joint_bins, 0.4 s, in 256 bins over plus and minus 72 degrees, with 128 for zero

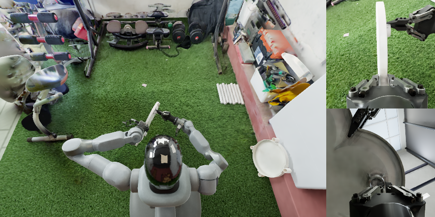R joints -34 63 -13 80 -36 37 7, 549 78 464, 40 89 23, 21 -33 92, 5. L joints -20 -24 62 -136 -117 35 -64, 438 155 439, 61 -10 -78, -40 -89 -20, 18. Camera -93 -9 1641, 49 2 -87, 2 -100 -1

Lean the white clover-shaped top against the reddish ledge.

128 128 128 128 128 128 128 0 128 128 127 128 128 128 129 159
